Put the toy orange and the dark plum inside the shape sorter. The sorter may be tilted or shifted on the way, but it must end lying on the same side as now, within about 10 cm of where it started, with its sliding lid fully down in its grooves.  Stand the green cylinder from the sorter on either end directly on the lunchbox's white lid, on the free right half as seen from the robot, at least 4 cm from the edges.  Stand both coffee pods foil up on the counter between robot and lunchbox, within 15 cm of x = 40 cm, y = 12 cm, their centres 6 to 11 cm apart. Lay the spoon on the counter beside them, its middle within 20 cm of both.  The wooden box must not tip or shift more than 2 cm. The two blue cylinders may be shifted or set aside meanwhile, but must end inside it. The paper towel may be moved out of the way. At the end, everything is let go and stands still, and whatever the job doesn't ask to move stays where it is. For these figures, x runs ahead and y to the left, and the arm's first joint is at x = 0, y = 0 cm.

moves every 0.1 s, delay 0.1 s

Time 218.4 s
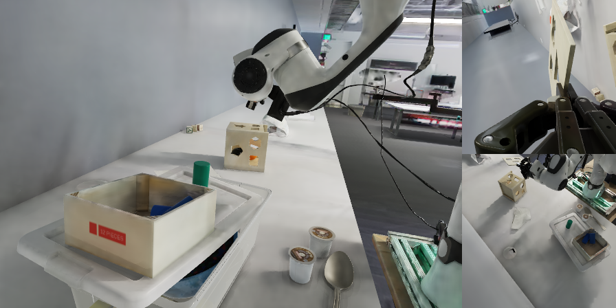C517 R520514487523517596465593492004e601442381

R504496515488523511496
R505497517487523512496
R506498518487522513496
R507499518486522513496
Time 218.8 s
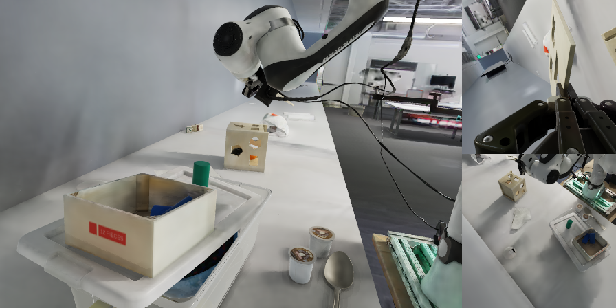C517 R523509489538533587449585490004e599443384

R506501518486521513496
R506503517485521514496
R505505516485520515496
R505506516485519515496
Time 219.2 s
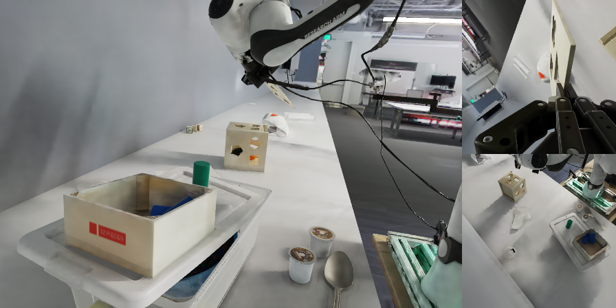C517 R526506494545551573433573491004e597444387

R505507515484517515496
R505508513484516516496
R504510512484515517496
R503511512484514518496
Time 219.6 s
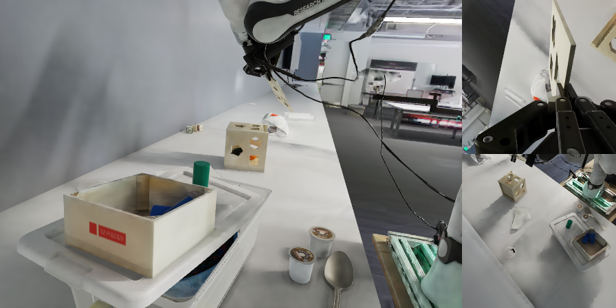C517 R529505497544568558419558494004e598445390

R501513512484513519496
R499515512485511520496
R498517512485510521496
R498517511486509521496
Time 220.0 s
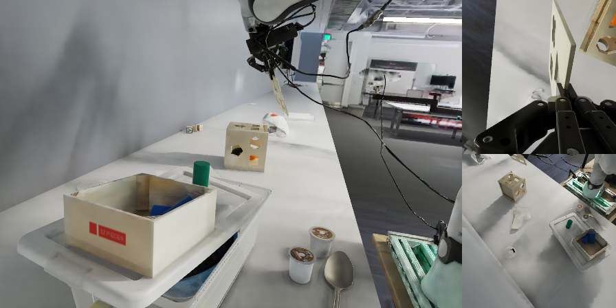C517 R530505499533584543407538498004e599445392

R499518508486508522496
R499518505487507522496
R500516502490505516496
R501518500491504515496
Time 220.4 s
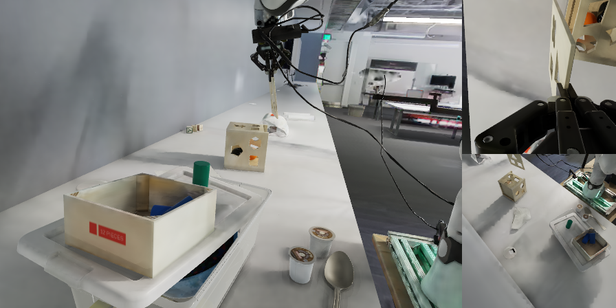C517 R530507503516593532401516502004e602444393

R500521497490504517496
R500520496491503514496
R503518496494502508496
R503515496496501503496
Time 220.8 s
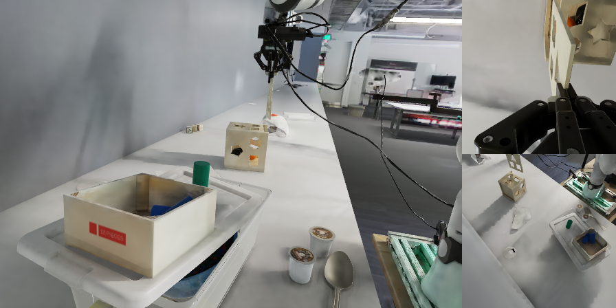C517 R530509503502596527400501505004e604444392

R500515494496501501496
R500514494496500501496
R499514495496500500496
R500512497
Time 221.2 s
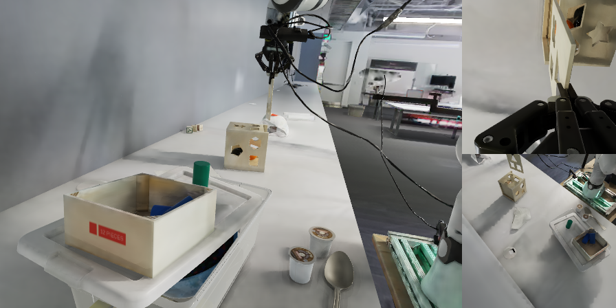C517 R530510502501597525400500505004e605443392

R500508499
R499504501
R498502501
R497501501
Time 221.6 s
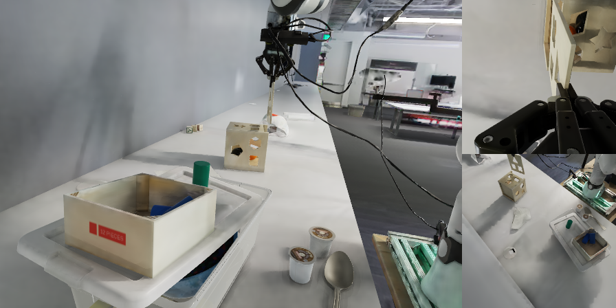C517 R531512502502597523400500505004e605443392

R497500501
R498500502
R499499502
R499499503
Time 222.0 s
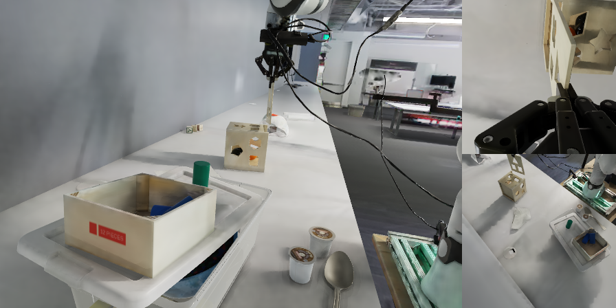C517 R530513501502597523400501505004e605444392

R499498502
R499498502
hold
hold
hold
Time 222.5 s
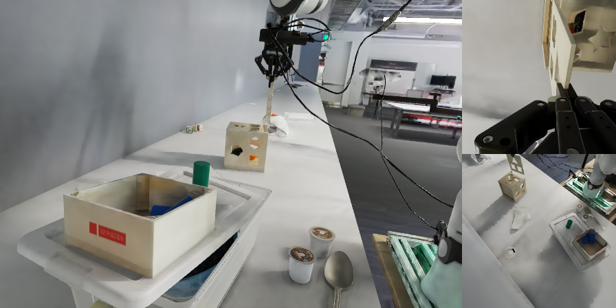C517 R530512502501597523400500505004e604444393

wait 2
R501504499500501500496
R501508498
R502511498500502501496
R502514498
R502515498500503502496
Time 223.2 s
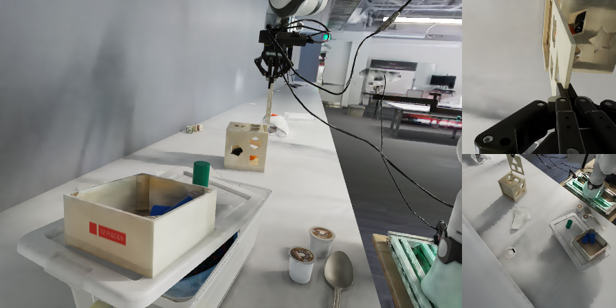C517 R530514502502597523400501505004e604444393

R502515498501503502496
R498511498501503502496
R495508499501503502496
R494505499501503502496
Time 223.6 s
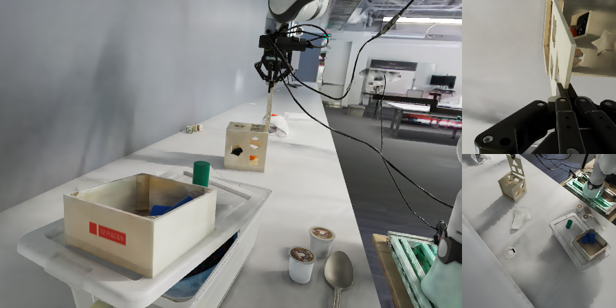C517 R530517502502597522400500505004e604444393

R495503501501503502496
R496502504501503502496
R497501506501503502496
R497501508501503502496
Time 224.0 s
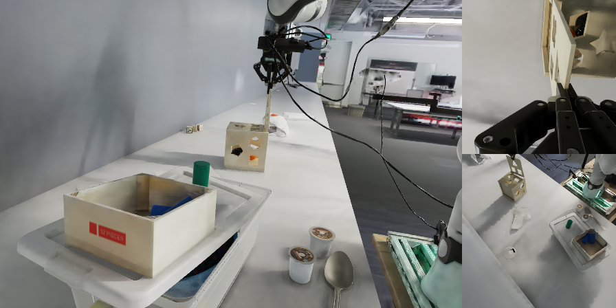C517 R529518503501597522400500506004e603444394

R497501507501503502496
R497501506501503502496
R497501504501503502496
R498500504501503502496
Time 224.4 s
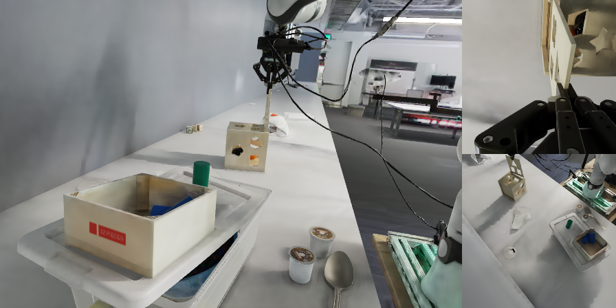C517 R529518504501597522400500506004e603445395

R498500503
hold
hold
hold
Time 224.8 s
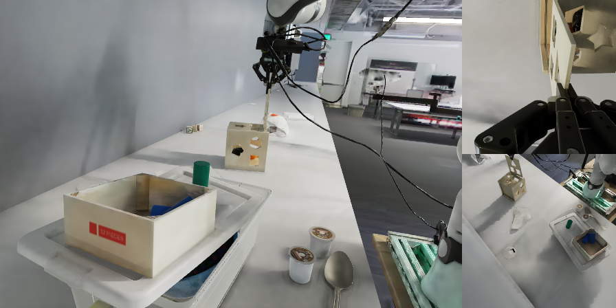C517 R529518505501597523400499508004e603445395

hold
R500502500
R500504500
R500505500
R500505500
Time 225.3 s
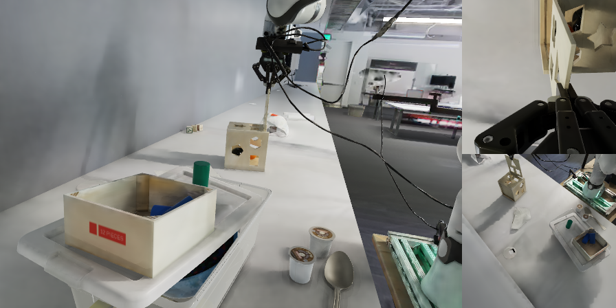C517 R528518505500597523400498509004e603445395

R500505499
R500505499
R499505499
R499506499
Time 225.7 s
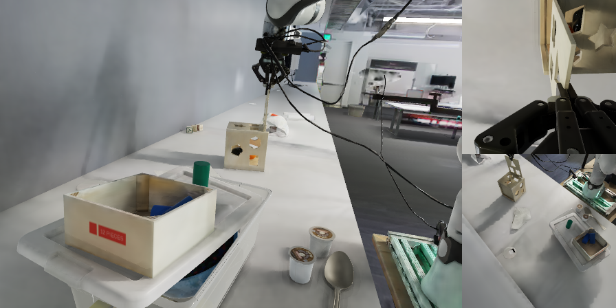C517 R528519505500597523400498509004e603445396

R499506499
R499506498
R499506498
R499506498
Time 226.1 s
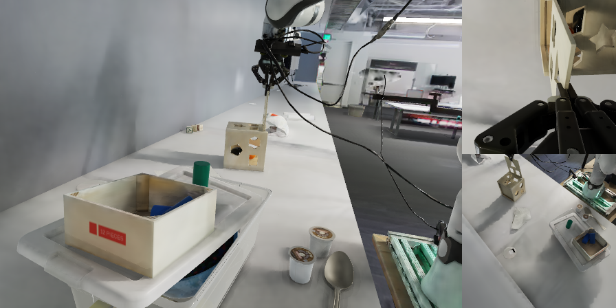C517 R528520506500597523400498509004e602445396

R499505498
R499505498
R499505497
R499505497
R500505497
R500505497
R500505497
R500503498
R501499499
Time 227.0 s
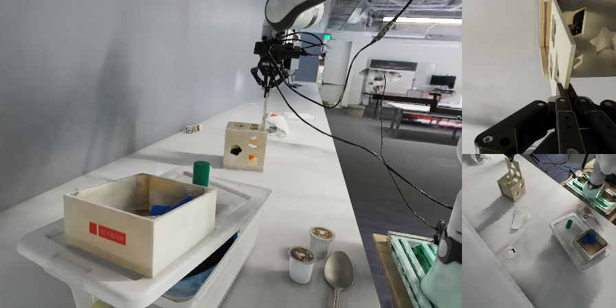C517 R527522505500597523400498509004e602445396

R502496499
R502496499
R502496499
R502496499
R502496499
R502497499
R502498499
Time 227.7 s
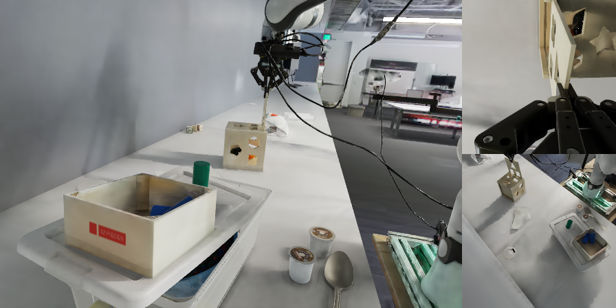C517 R527521505500597523400497509004e602445396

R502500499
R502501499
R502501499
R502501499
R502504497503500499496
R501507495505500499496
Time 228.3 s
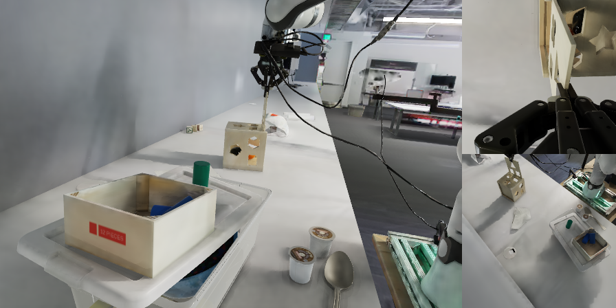C517 R527521505500597524400498508004e603445395

R500510493507500500496
R500512492508500501496
R500515493507500501496
R500516494506500501496
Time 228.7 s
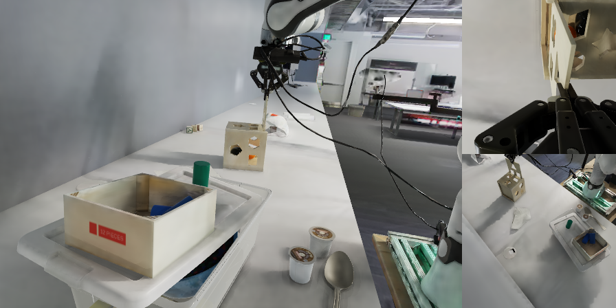C517 R527524503502596530400499508004e603444393

R500520495505500501496
R500522497504500501496
R500526498503500501496
R499529500
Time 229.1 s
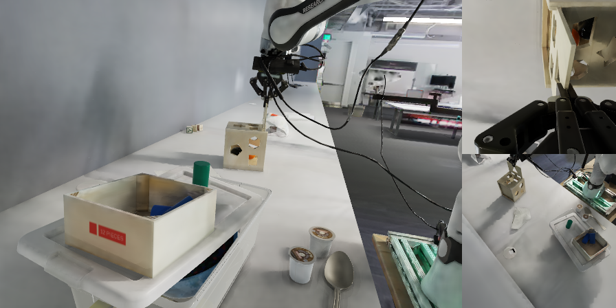C517 R528531502502594533400499508004e604444392

R499529501
R498528502
R497525503
R497517504
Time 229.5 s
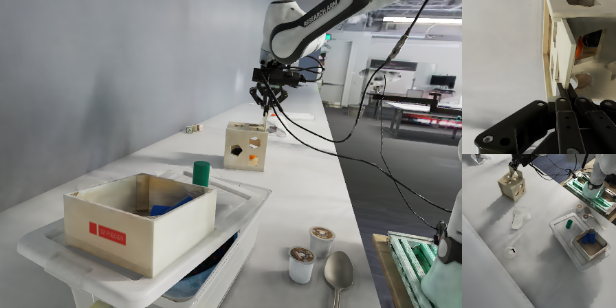C517 R528538501502594533400499508004e603444393

R497514505
R497512506
R497512506
R497513506
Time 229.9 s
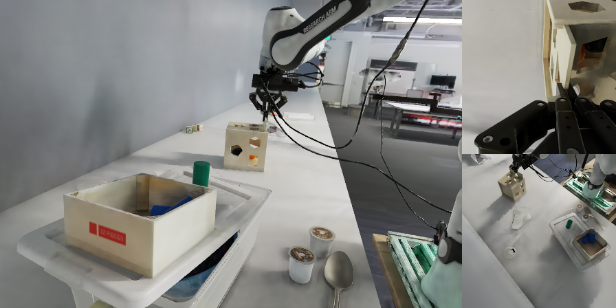C517 R528541500502594533400500508004e603444394

R497514506
R497514507
R497511507
R497507507
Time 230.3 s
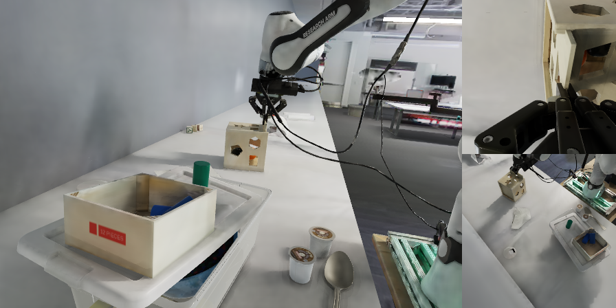C517 R528545500502594533400500508004e602445394

R497505507
R497503507
R497503507
R497503507
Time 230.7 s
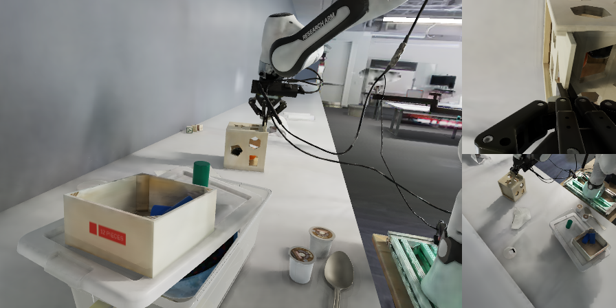C517 R528545501502594533400499508004e602445395

R497503506
R497502504
R498501502
R498500501
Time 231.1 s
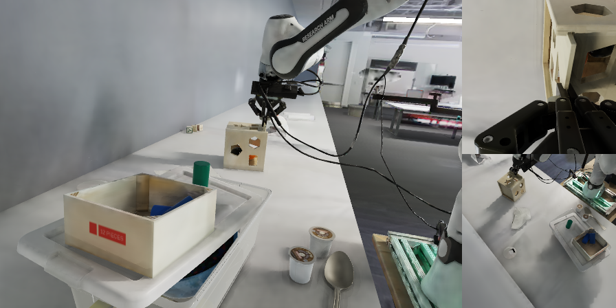C517 R528546502501594534400498508004e602445395

R498499501
hold
hold
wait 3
R499499501500500500516
